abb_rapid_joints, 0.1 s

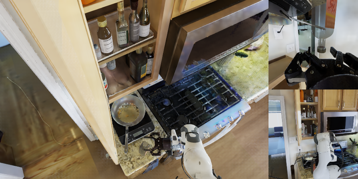R joints 11 20 -34 -138 89 85 -155, 495 75 252, 32 94 -13, -95 32 1, 75. Camera 259 224 1419, 47 -15 -87, -29 -96 1
MoveAbsJ [10.6,19.5,-33.7,-138.2,89.3,85.3,-154.5], vmax, fine, tool0;
g_MoveTo 74.9;

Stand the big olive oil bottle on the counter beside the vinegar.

MoveAbsJ [11.9,5.0,-36.2,-141.3,86.5,92.6,-145.2], vmax, fine, tool0;
g_MoveTo 74.6;
